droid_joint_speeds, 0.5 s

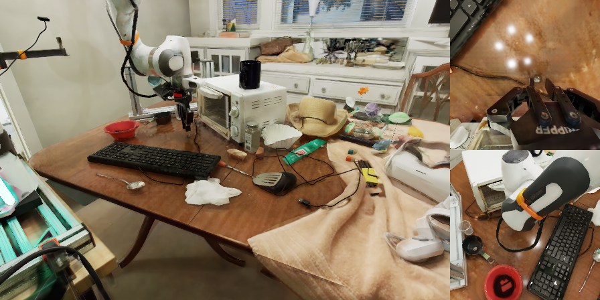R joints 7 40 2 -111 -2 153 30, 604 96 46, 0 1 -100, 34 94 1, 30. Camera 11 -654 417, 66 60 -46, 66 -75 -3

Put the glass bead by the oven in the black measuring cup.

[0.03, 0.08, -0.03, 0.06, 0.02, 0.02, 0.06, 0.66]
